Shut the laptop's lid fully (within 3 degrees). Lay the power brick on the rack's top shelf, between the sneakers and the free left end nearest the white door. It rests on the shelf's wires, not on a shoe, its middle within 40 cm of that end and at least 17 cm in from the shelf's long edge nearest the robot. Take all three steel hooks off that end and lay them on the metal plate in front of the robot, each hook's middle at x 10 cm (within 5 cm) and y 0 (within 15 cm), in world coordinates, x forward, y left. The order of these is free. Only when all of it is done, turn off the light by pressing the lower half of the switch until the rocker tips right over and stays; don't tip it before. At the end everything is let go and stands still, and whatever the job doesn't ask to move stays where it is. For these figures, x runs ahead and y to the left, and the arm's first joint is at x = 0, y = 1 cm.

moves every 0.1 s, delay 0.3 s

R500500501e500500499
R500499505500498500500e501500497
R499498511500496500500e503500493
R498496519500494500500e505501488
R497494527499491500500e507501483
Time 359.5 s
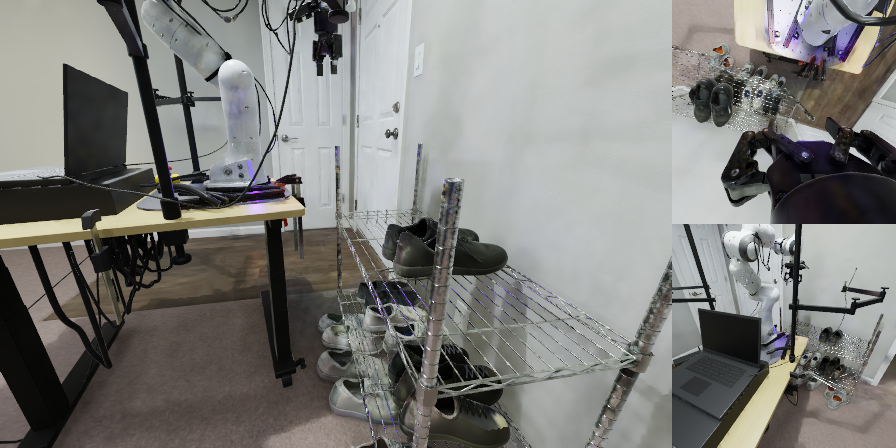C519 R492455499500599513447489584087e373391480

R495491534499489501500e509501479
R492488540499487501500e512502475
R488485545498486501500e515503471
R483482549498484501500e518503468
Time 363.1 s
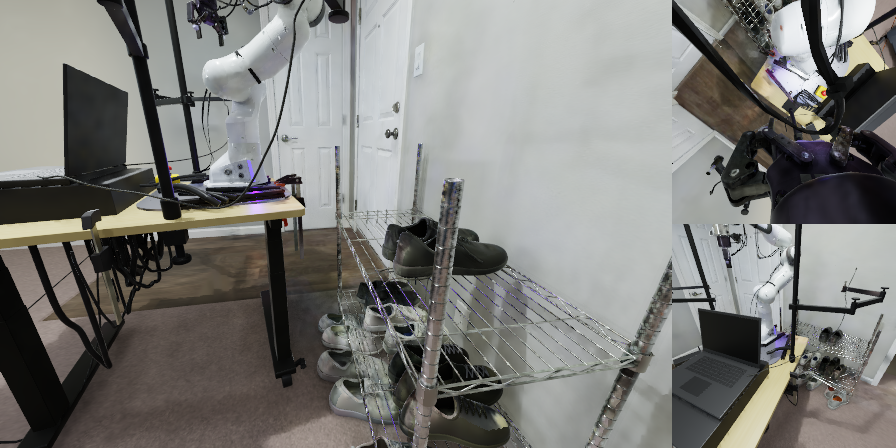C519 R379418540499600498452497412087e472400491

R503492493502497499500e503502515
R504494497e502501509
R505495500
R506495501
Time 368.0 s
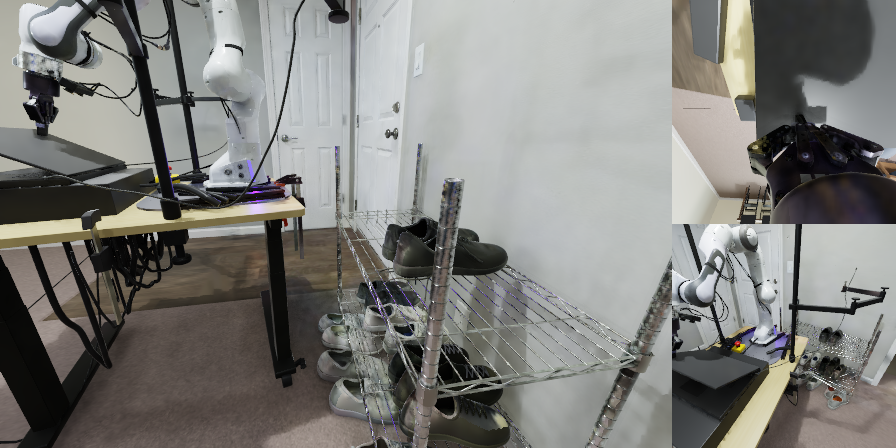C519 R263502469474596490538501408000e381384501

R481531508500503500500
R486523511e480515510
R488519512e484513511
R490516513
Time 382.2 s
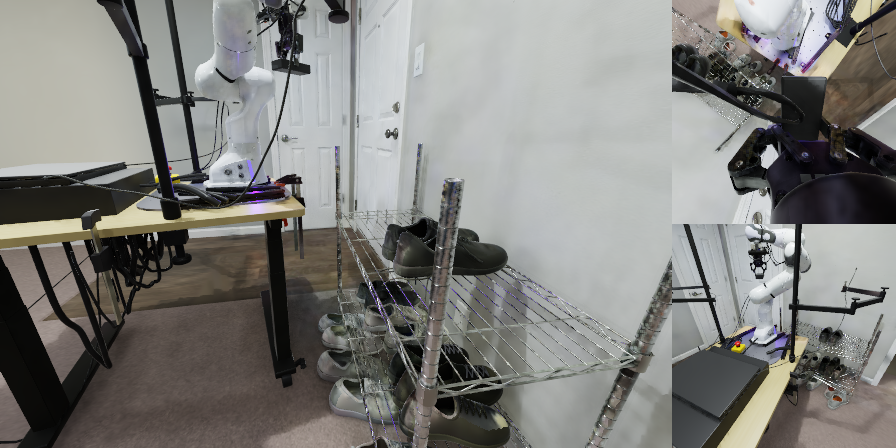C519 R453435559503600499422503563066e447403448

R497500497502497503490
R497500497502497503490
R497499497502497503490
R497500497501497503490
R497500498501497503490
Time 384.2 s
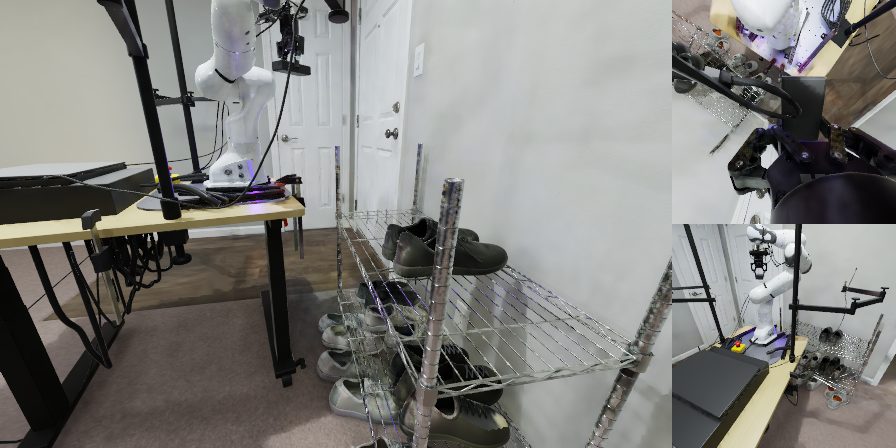C519 R454436561499600502423498563066e443402449

R559519541496512494490e439445569
R573529540495512495490e447449583
R587540535495513496490e460455595
R601552527495514497490e477463604
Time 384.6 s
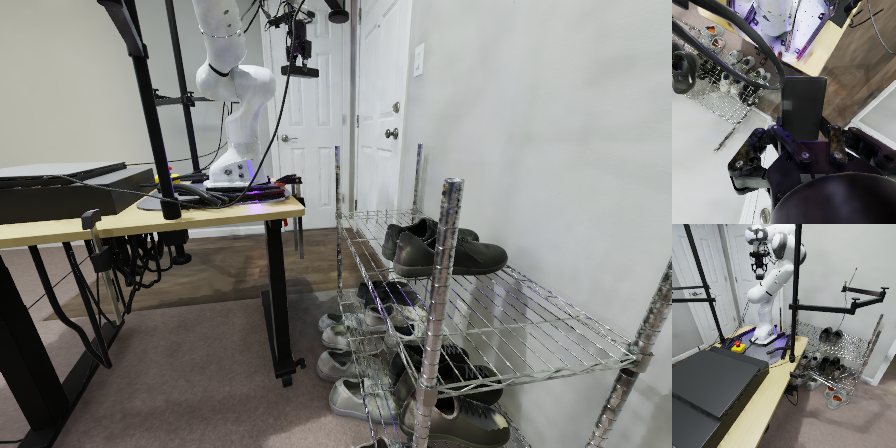C519 R464439571502600504429499571066e429390458

R612563514495514498490e496473607
R621575499495515499490e517484606
R589555495496510500490e520492578
R590562482497511501490e534500571
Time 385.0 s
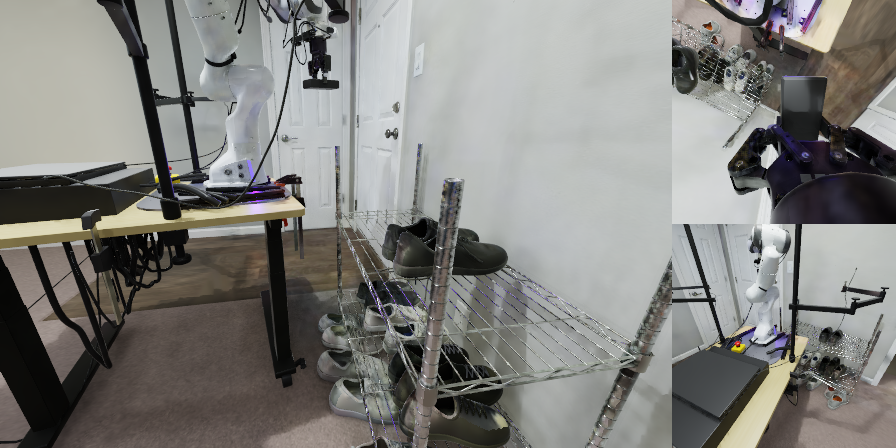C519 R489453581505600501439502580066e420379481

R593570469498512501490e546508563
R603585449500514501490e560516558
R579566455499510501490e549515542
R576575442499511502490e558521534
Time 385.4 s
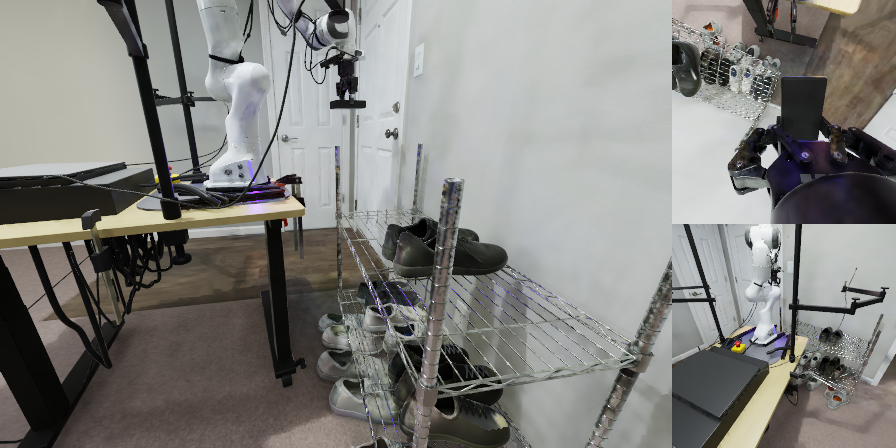C519 R515471578504600498448504586066e425377502

R571580433500512502490e564527523
R570590418502514501490e572533513
R551568434501510501490e555527506
R543571428501511501490e555530498
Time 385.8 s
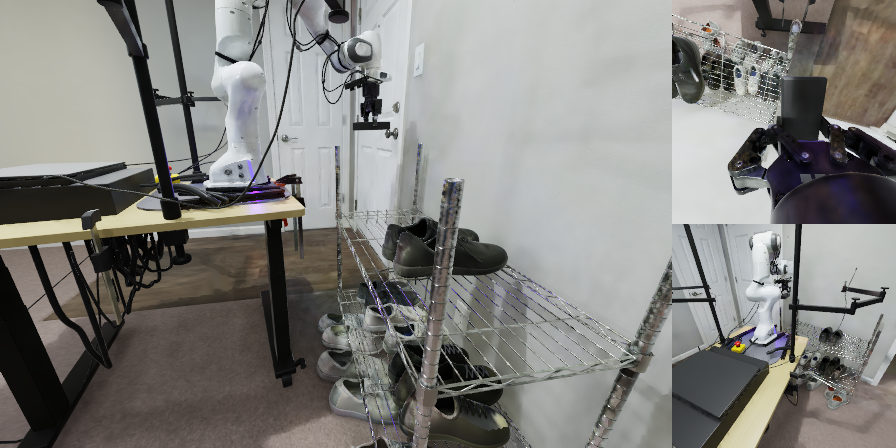C519 R542498560503600497461504592066e442383516

R534569429502511501490e553532491
R529571424503512501490e552534484
R522571420503511501490e549535479
R515563427502510501490e542532477
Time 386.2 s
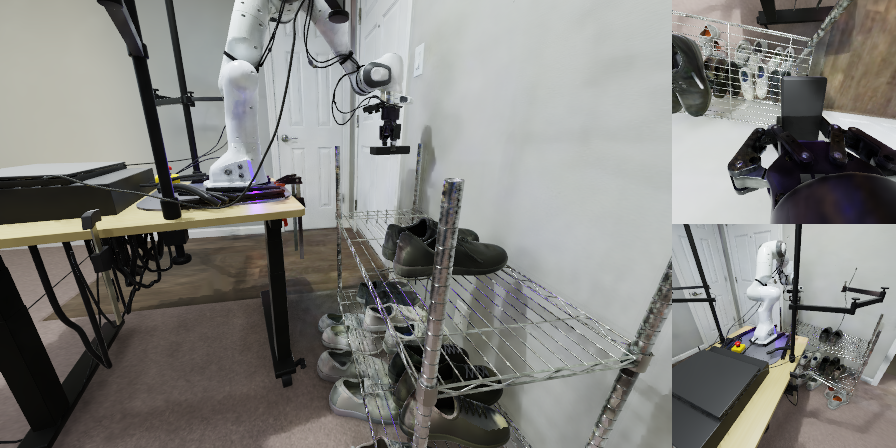C519 R557522537501600498472503596066e460392518

R509548444502508500490e531526479
R505530466502506500490e519516484
R503512485502503500490e508507490
R502500497
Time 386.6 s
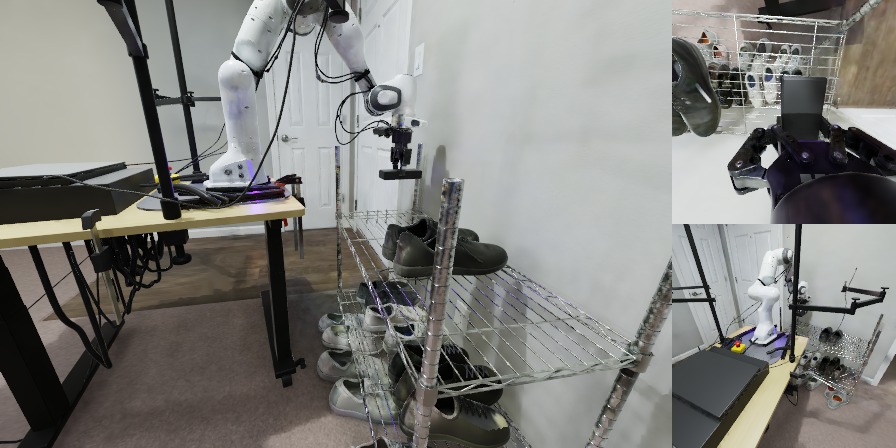C519 R562544513499600498483501599066e473401514

R501494501
R500493500
R498494498
R496495496
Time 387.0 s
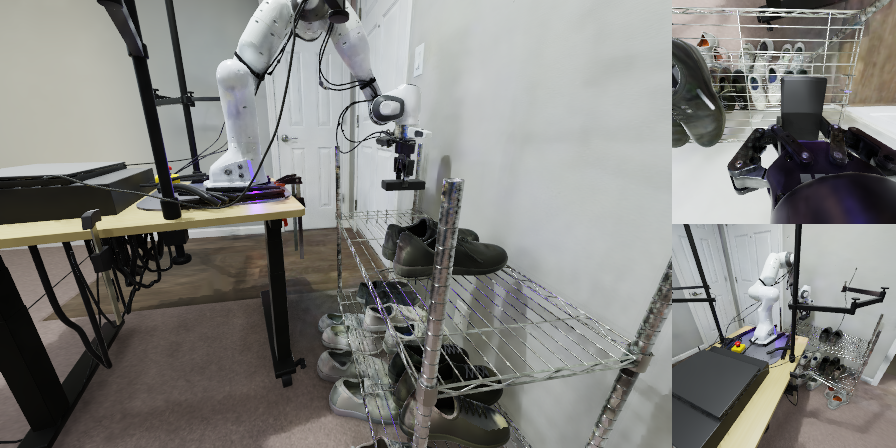C519 R563548509499600499485501599066e477405512

R496495497
R496495498
R495496500
R495497501
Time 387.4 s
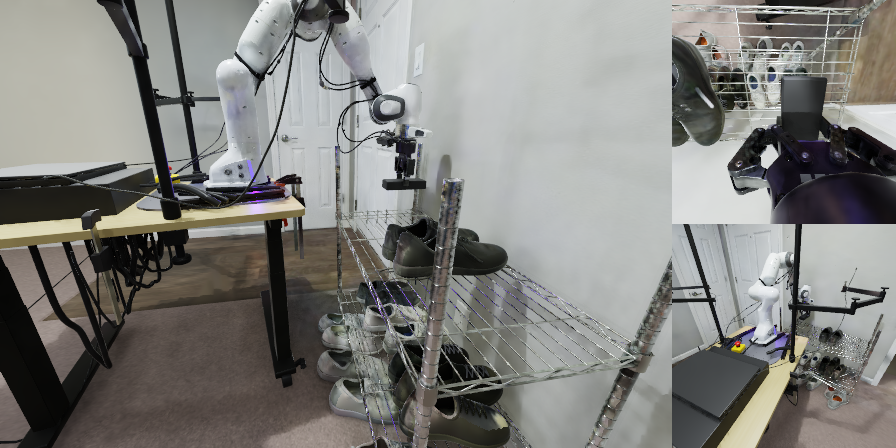C519 R564548509500600500486500599066e477405511

R494498501
R495499501
R497500500
hold
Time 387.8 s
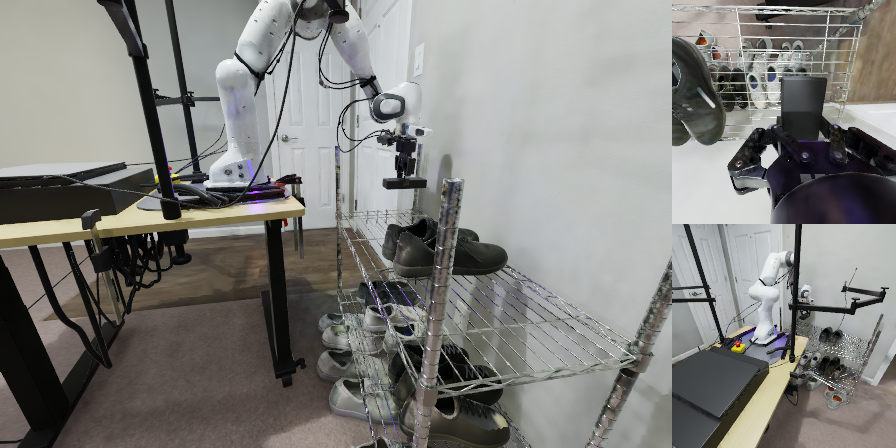C519 R564547509500600500486500599066e476404511

hold
hold
hold
R501508499
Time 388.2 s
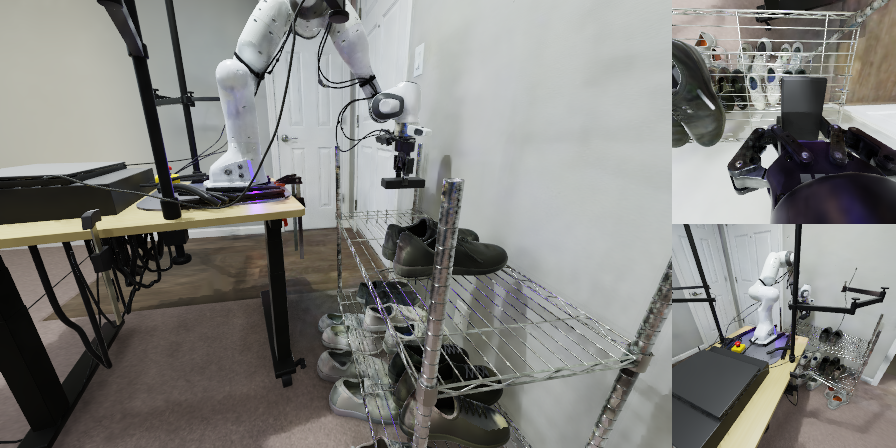C519 R563546509499600500486500599066e476404511

R501516499
R501539498
R503561497
R505579496
R508589495
R512580496
R514568497
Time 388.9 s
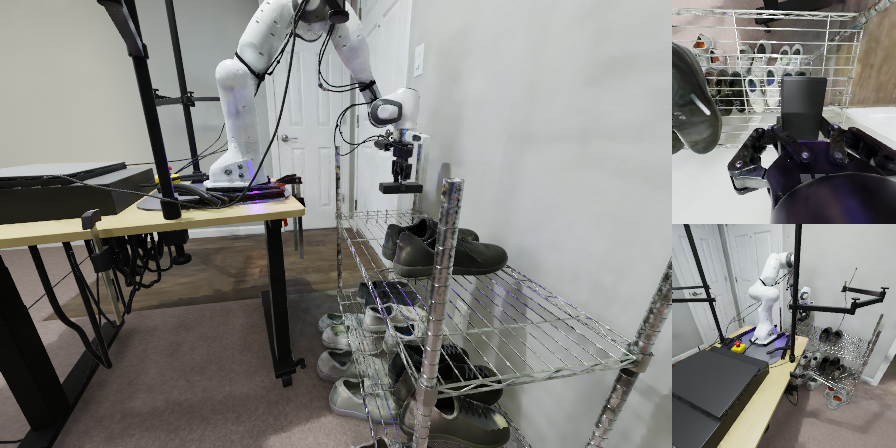C519 R560556509498600501486499599066e480409511

R516550498500500497490
R516536499500500497490
R514527500500500497490
R512523500500500497490
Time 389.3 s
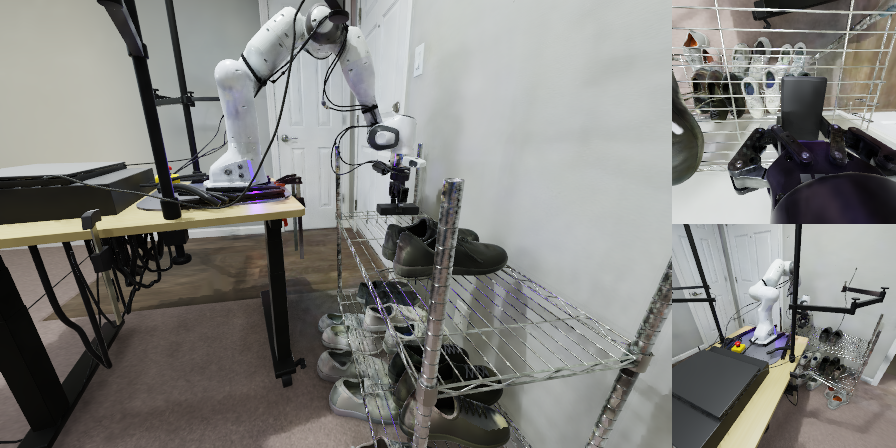C519 R559576508497600500486500599066e488421511

R510518500
R509515500
R508513499500500498522
R507511499500500498522
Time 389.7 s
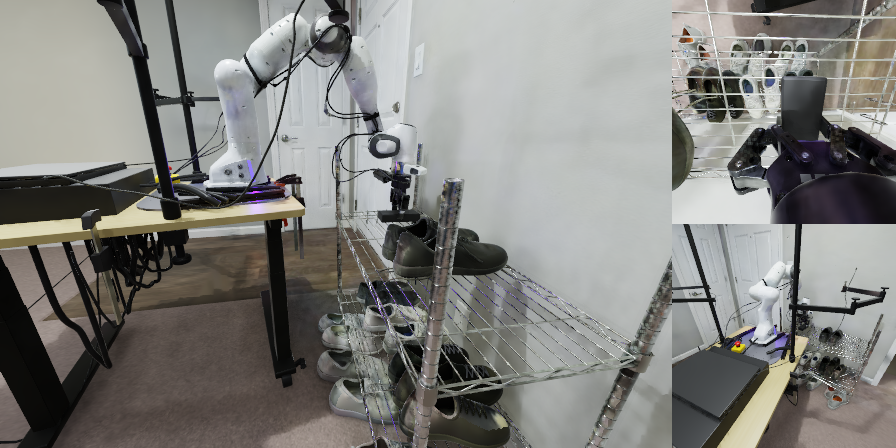C519 R561581508498600500485500599066e490426511

R507511499500500498522
R505512499500500498515
R501513499500500499506
R499513500
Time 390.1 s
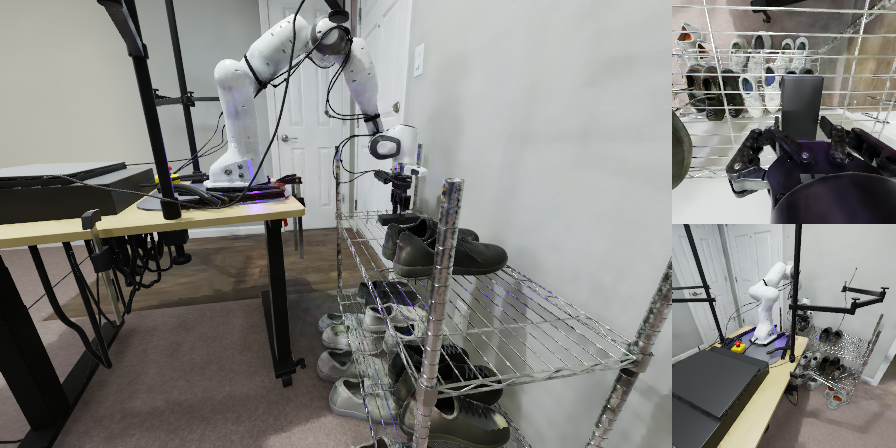C519 R563581508499600500485500599081e491427511

R499511500
R500506500
R501502500
hold
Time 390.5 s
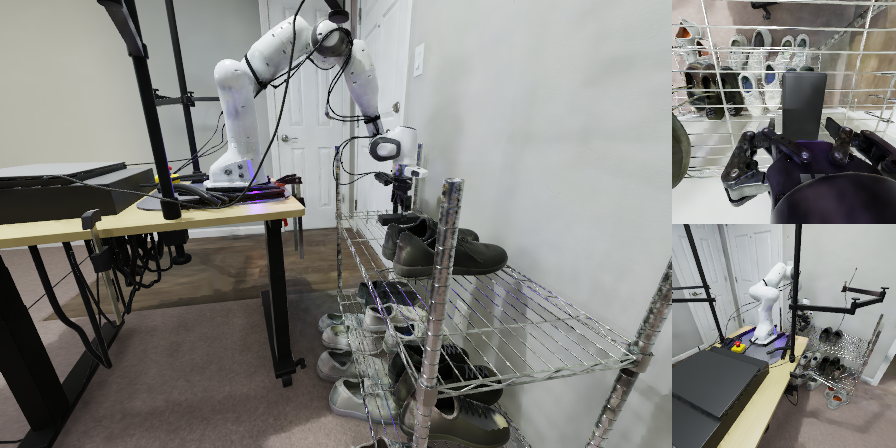C519 R563583508500600500486500599087e491429511

R500497500
R499498500
R498498500
R498498500
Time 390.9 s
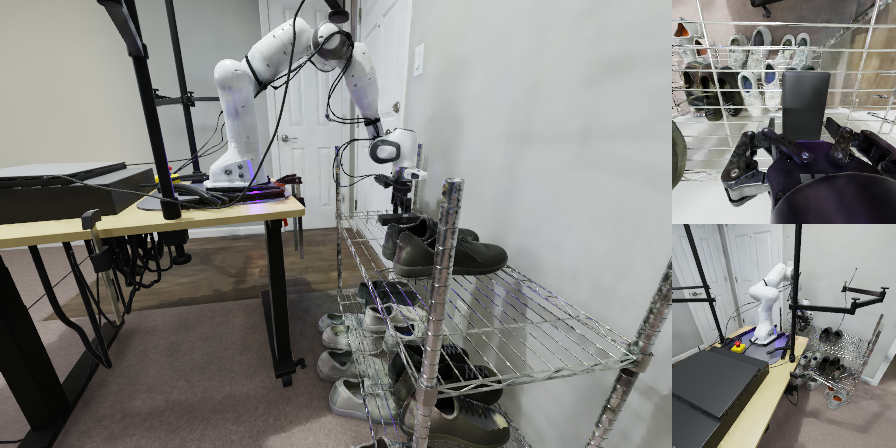C519 R563584508500600500485500599087e492430511

R498498500
R498498500
R498498500
R498498500
R498498500
R498498500
R498498500
R498498500
R498498500
R498499500
R498499500
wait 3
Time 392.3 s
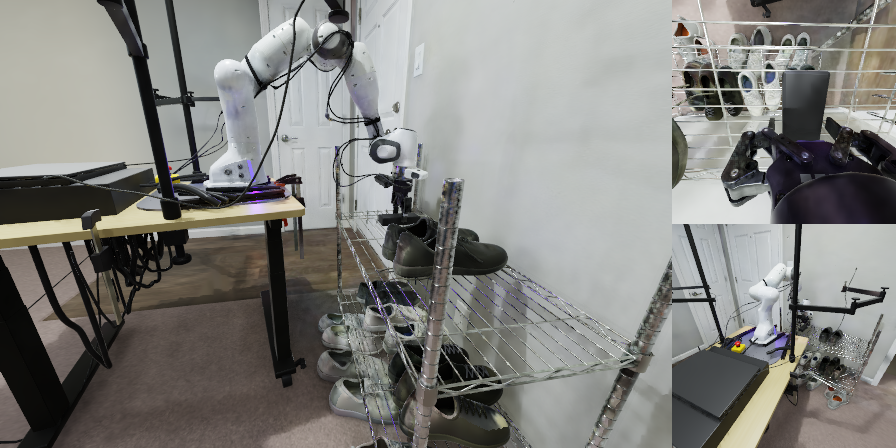C519 R563584508500600500485500599087e492430511

hold
R500493500
R500487500
R500467500
R499449500
R497435503500502500500
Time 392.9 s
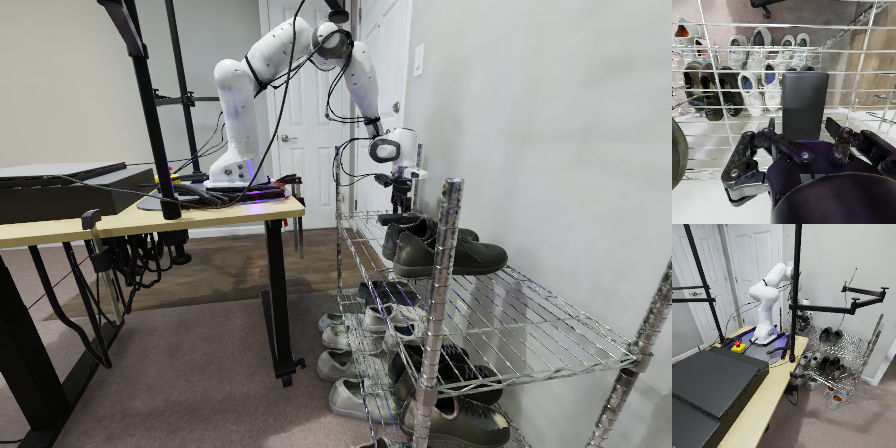C519 R563583508500600500486500599087e491427511

R494428505499504500500
R488439514497510499493
R483453523495516498493
R476473539494525497487
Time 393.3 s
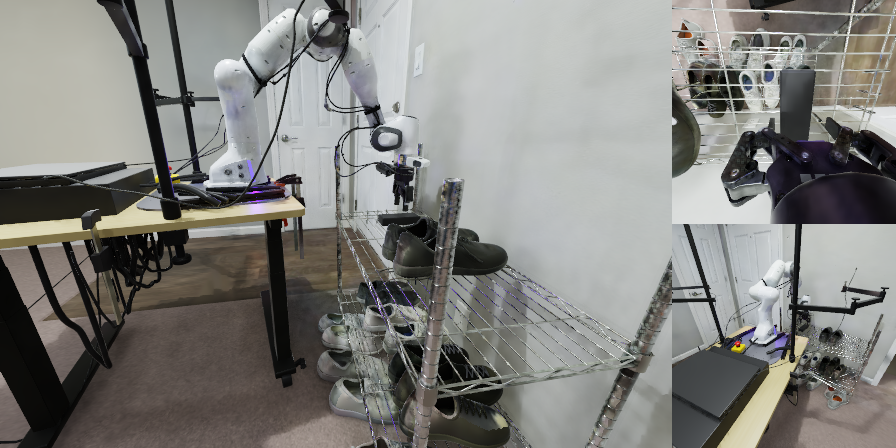C519 R564568509500600502486498599087e486418511

R473487550493531496492
R473494557492535494486
R476496558491537493492
R478496557491539492486
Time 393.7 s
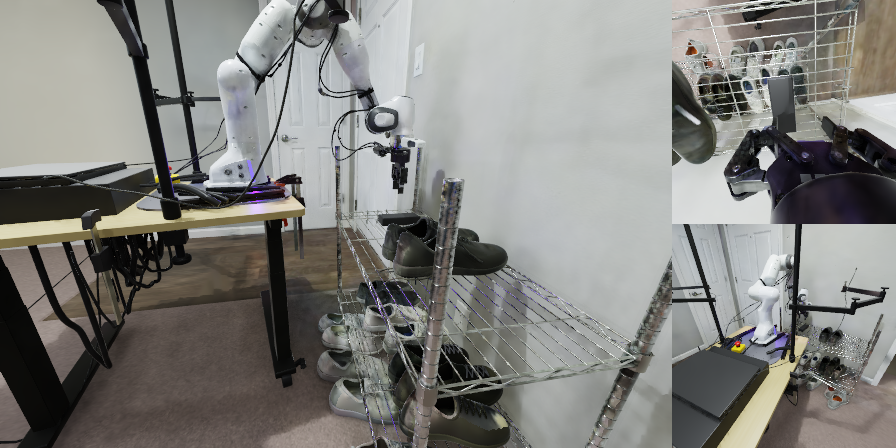C519 R559556519501600499504501600071e477408518

R481494556491539491492
R483494555491539490486
R483494555492539491492
R483498554491539491485
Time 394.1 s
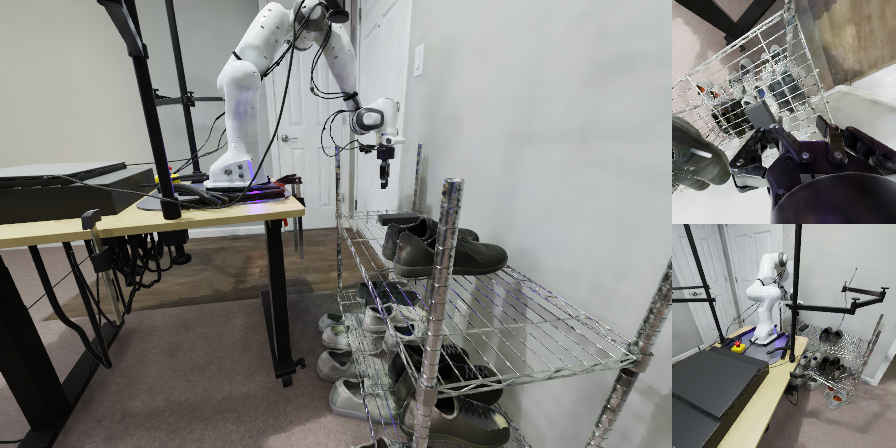C519 R549555539503599490539508592055e469406534

R485502552490539491491
R490514545487537488488
R494525540484536486494
R499543528480533484500
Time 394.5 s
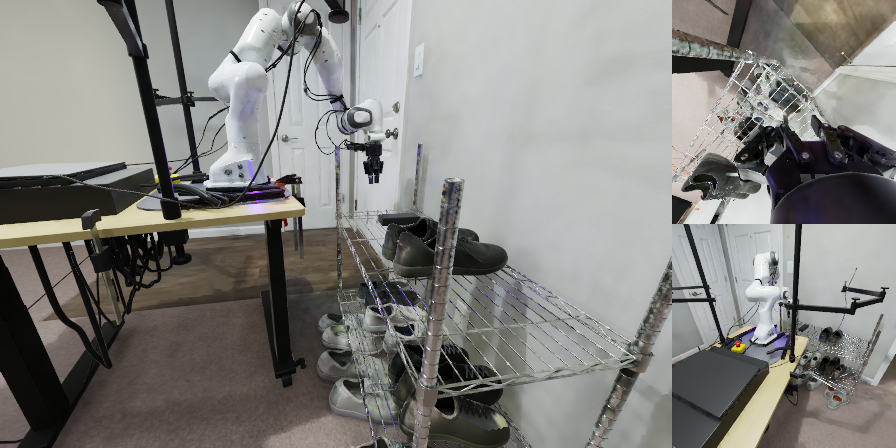C519 R539553556503598482571510570037e458408548

R503556520477530482500
R509562510476525482500
R513564505476520482500
R517554503480515484500
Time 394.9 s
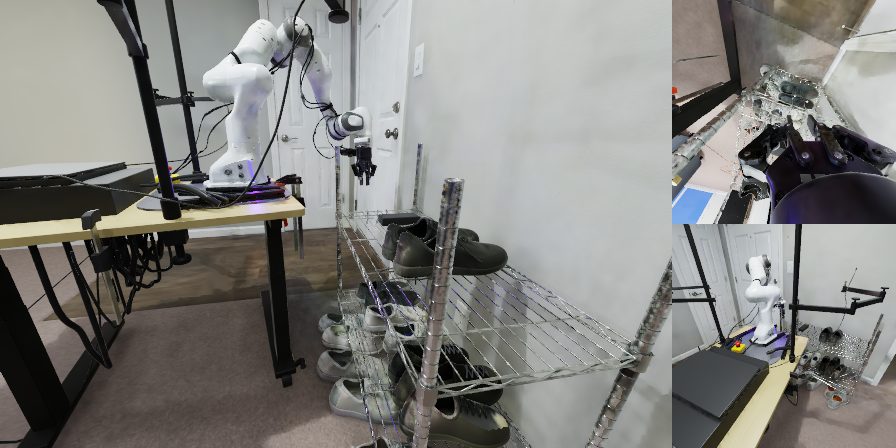C519 R531561566503594467591512540032e449418562

R519544504483511486500
R520530505488508488500
R519521507491506490500
R517515508493504491500
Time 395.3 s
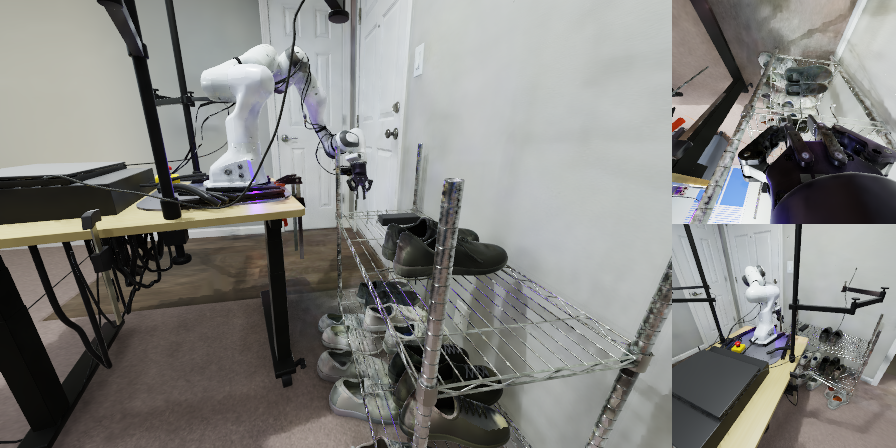C519 R529578565505585448597508521032e445437573

R515512508494503492500
R513508508495502493500
R512505507496501494500
R512503507497500494500
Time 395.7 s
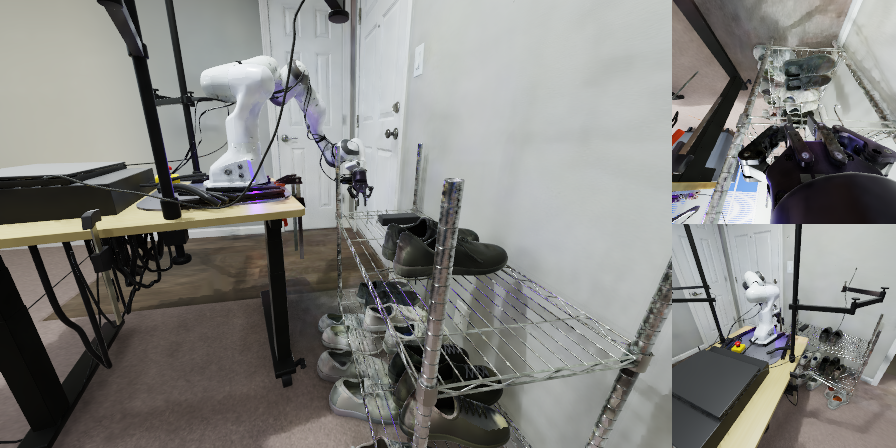C519 R530584565505581442599505515032e445447576

R512501507497500494500
R511501507498500494500
R511501507498499495500
R509502506498499496500
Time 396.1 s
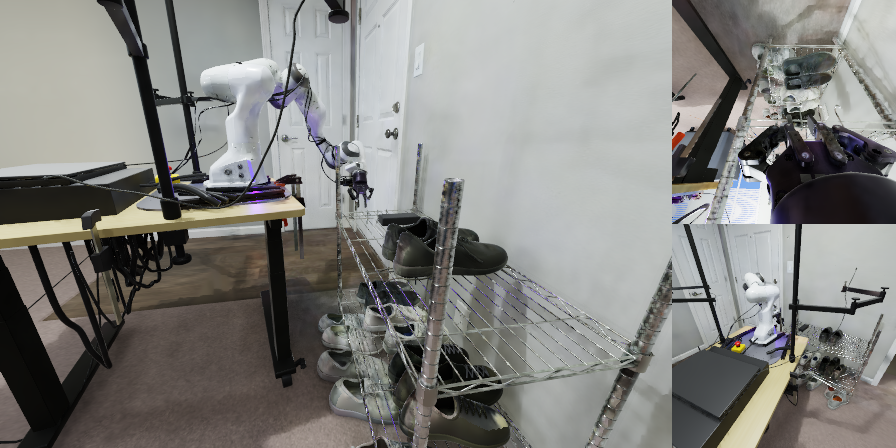C519 R530585565505580441599504514032e445449576

R506502503498499497500
R504502501
R502500500
R501499499
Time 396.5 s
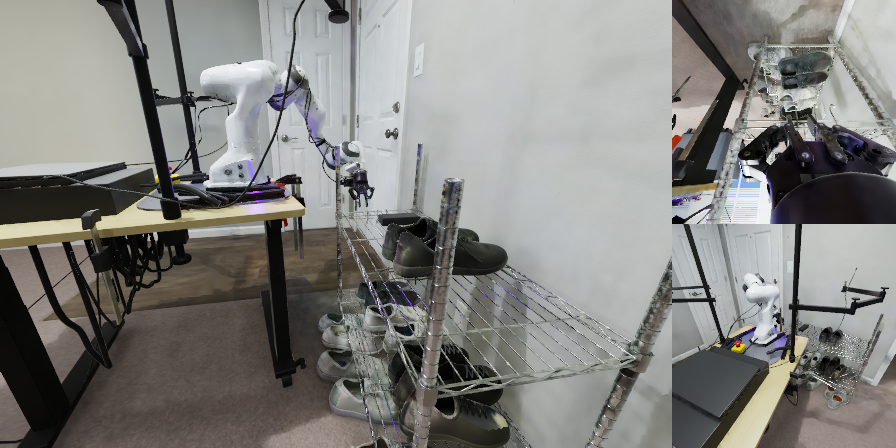C519 R533585567509579439599500515032e444451577

R500498499
R500498499
hold
hold
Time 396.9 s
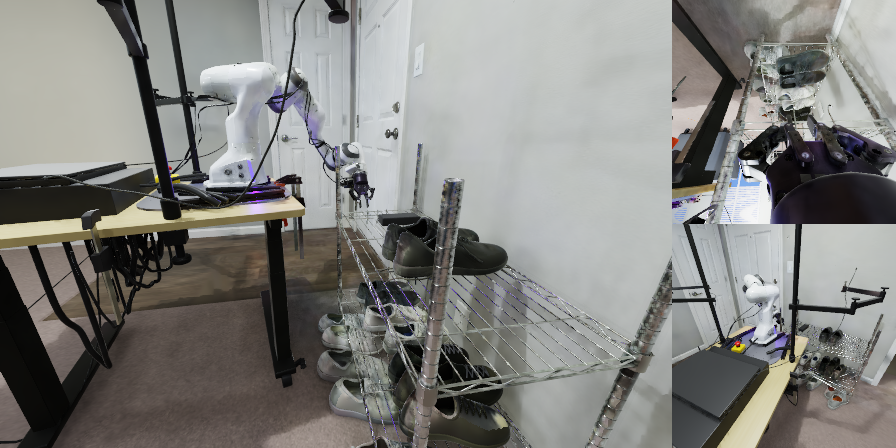C519 R533585567510578439599499515032e444453577

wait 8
R498499500
R498499500
R498500500
R498501500
R498501500
hold
hold
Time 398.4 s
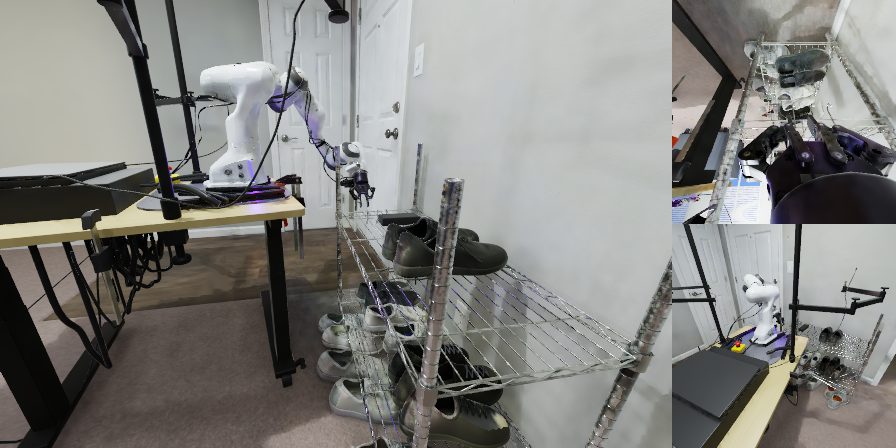C519 R533585567510578439599499515032e444452577

hold
hold
hold
R502506496
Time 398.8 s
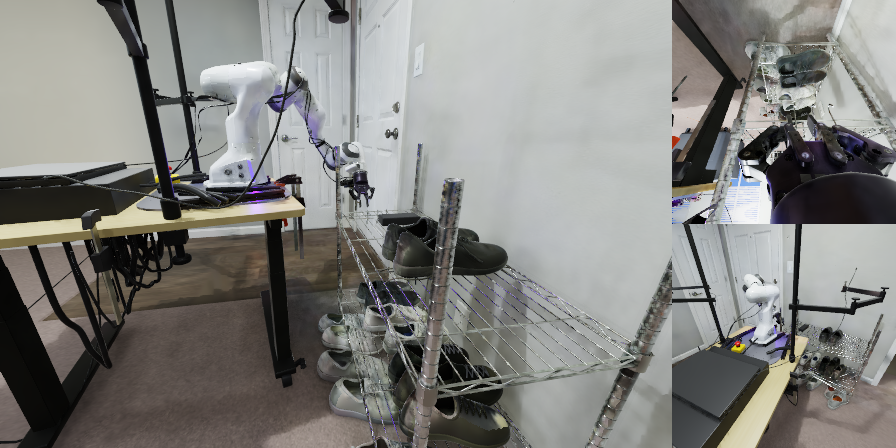C519 R533585567509579439599500514032e444452577

R503511492
R505523483
R509534476
R511537474
R512537475
R511531481
R510526488
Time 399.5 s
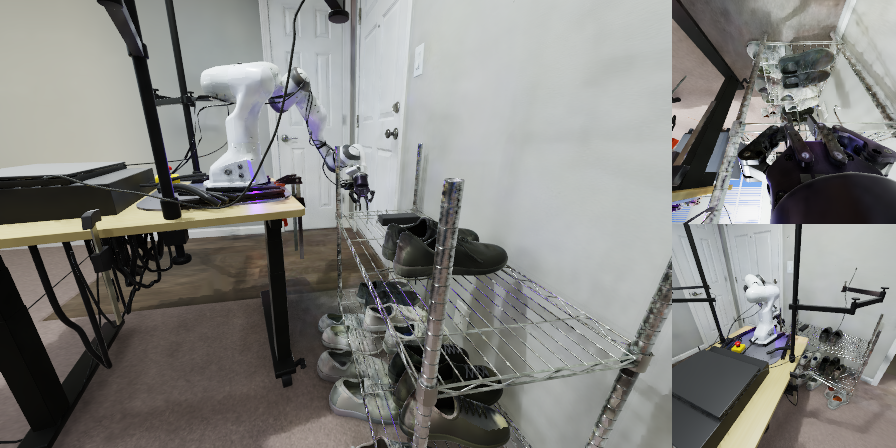C519 R533591561507579439599501513032e447454576

R510521494
R510518496
R510515498
R509513500
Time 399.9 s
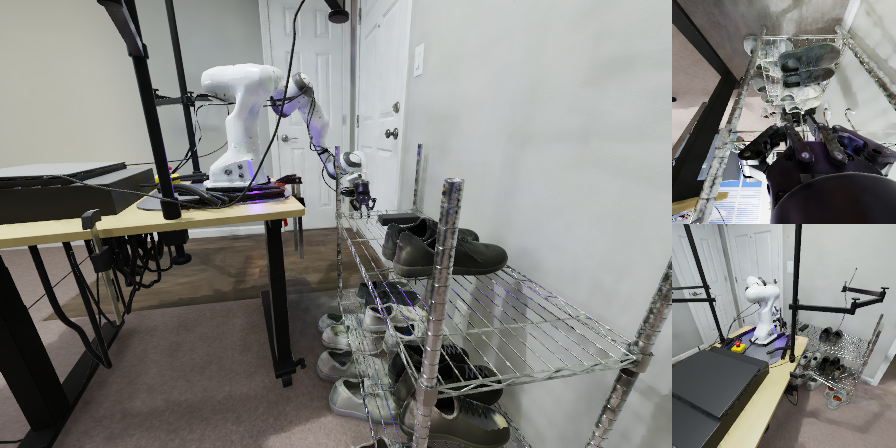C519 R533597555507578438599501513032e449458575

R509511501
R508510502
R508509501501499498468
R508509501501499498468
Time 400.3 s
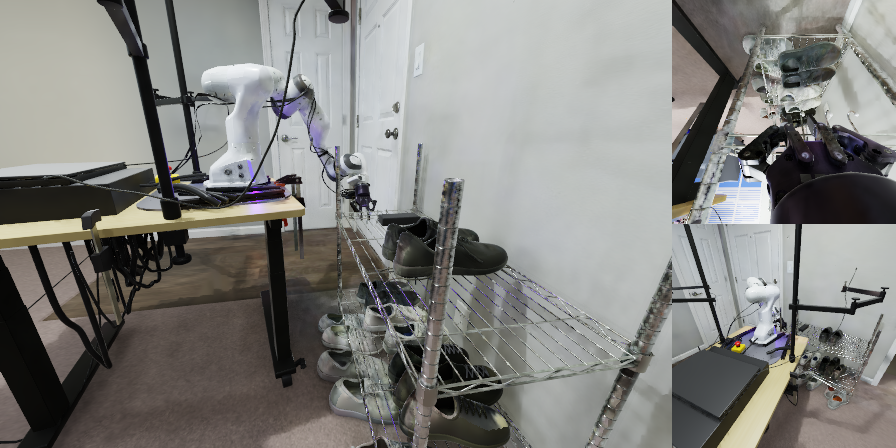C519 R534598554507578438599501513032e450460575

R507509500501499499472
R505507500500499499481
R504504500500500499490
R502502501500500500495
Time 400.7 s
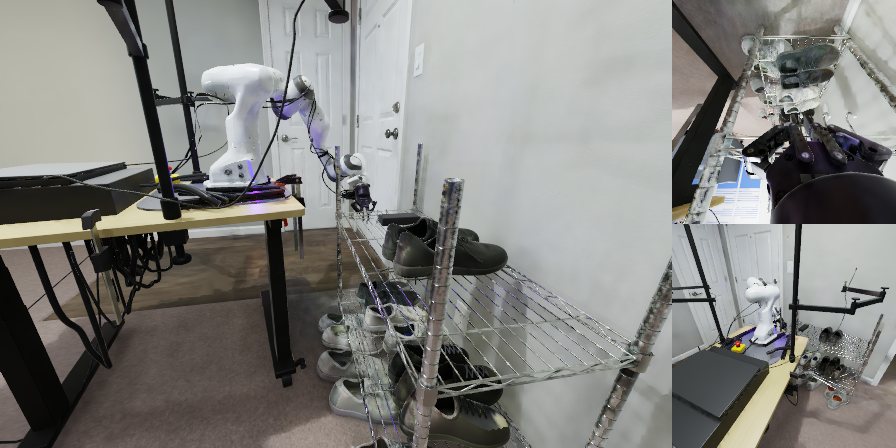C519 R535600555509579439599500514010e450461574

R502502501500500500495
R501502501500500500495
hold
hold
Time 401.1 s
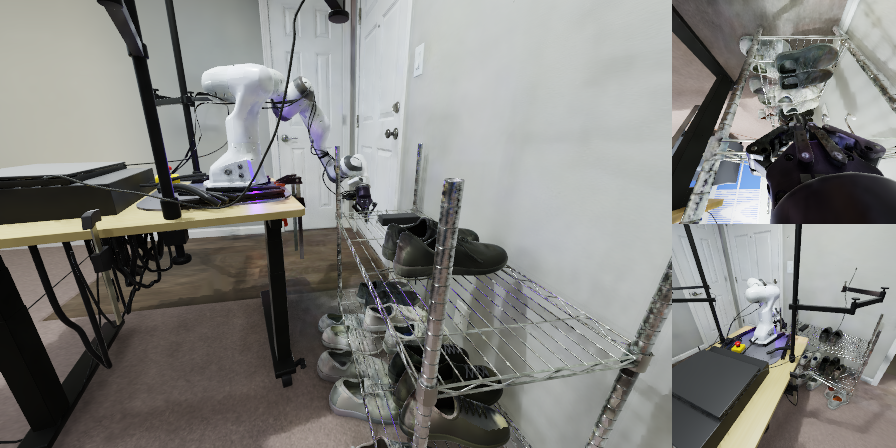C519 R536600555509579439599500514005e450462574

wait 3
R499502501
R499501501
R499501501
R499501501
R499501501
R498501501
R498501501
R498495503
R498490505
R497481508
R497473512
R494458519500499501495
R490446524
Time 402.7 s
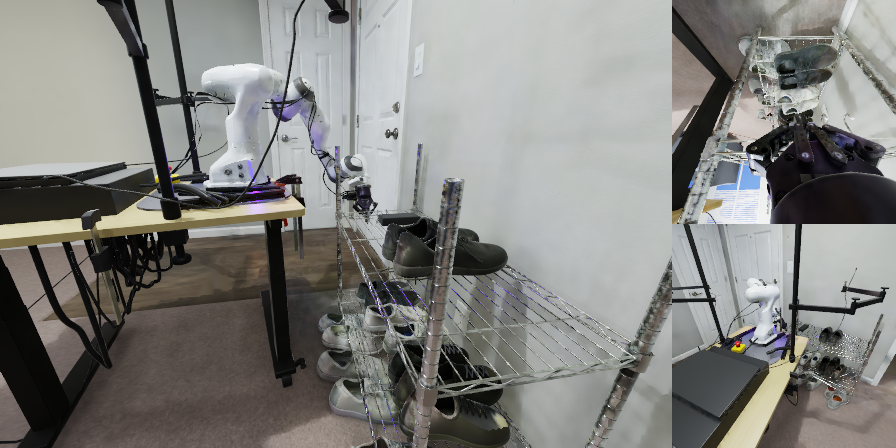C519 R536600555509579439599500514005e450462574

R487437524504495506495
R484432520507491509495
R482429505510486515495
R482429495513483518495
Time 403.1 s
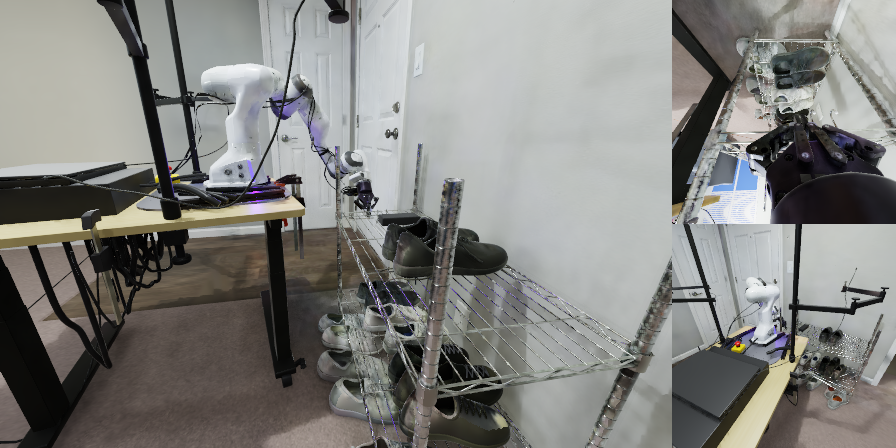C519 R539591562512580441598498518005e448456575

R482432475515482523495
R481436460516481527495
R480444446517481531495
R480449439517481533495
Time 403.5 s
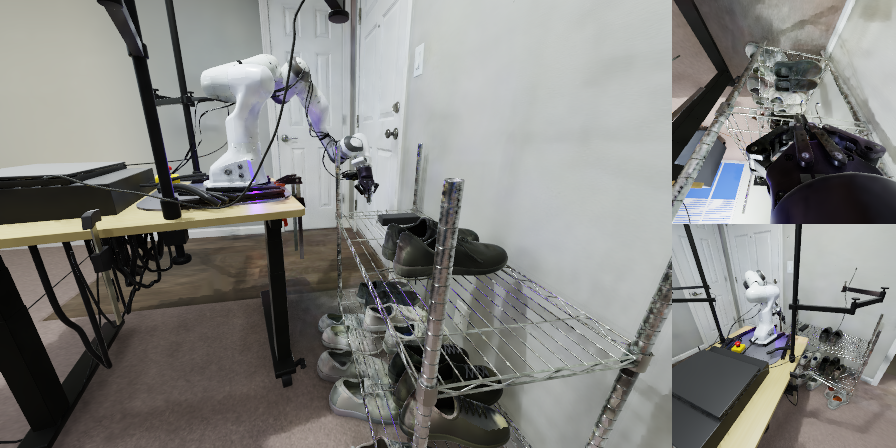C519 R540574565510586451593509535005e449439571

R479451435517480534495
R478452435516480534495
R476452439516479533495
R475454442516479533495
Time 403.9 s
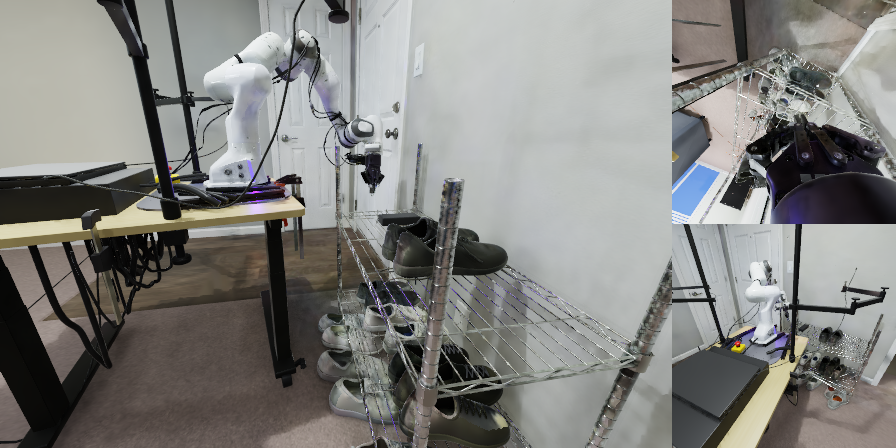C519 R541562546491593464579529554005e460421557

R469456448517478531495
R466458453517477529495
R458460460519476526495
R451461466520476525495
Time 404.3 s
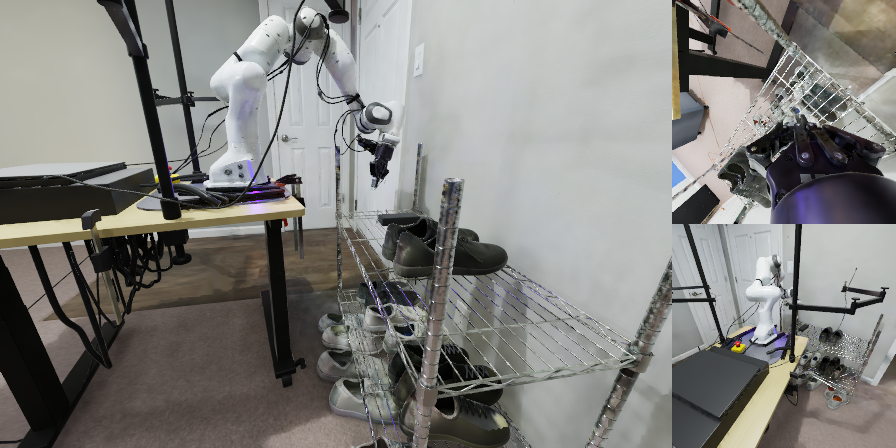C519 R538550526467591475554540574005e469411541

R440463474522475522495
R431464479523475520495
R419466486525476518495
R411467491527476516495
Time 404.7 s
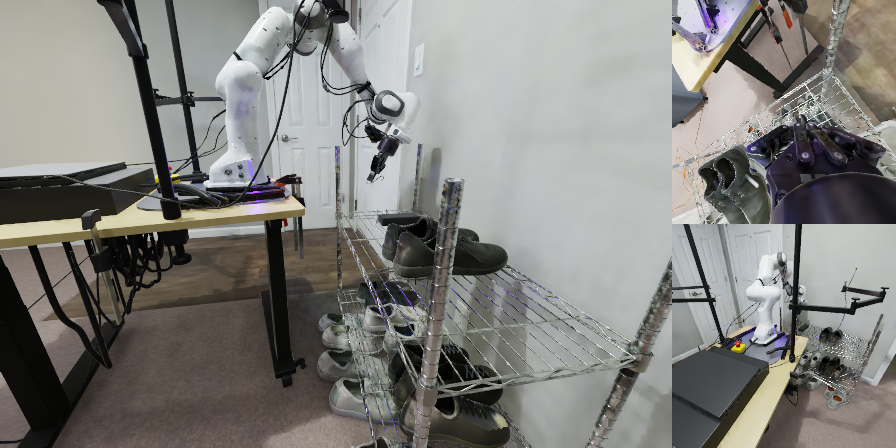C519 R529542513449585484525532591005e472406529

R406467494528476515495
R403467495529477514495
R402466495529477513495
R402467495529477513495
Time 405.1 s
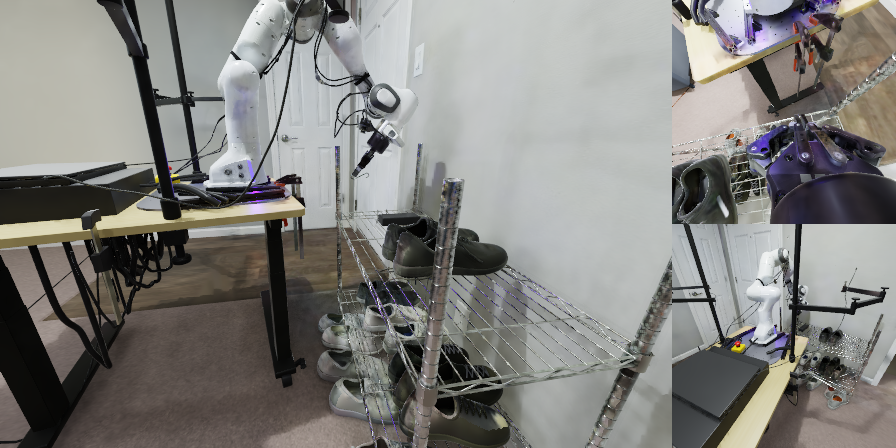C519 R510536509438578494499508600005e468399521

R402468494529476512495
R402469494528476512495
R400479493526477512495
R398487491524478512495
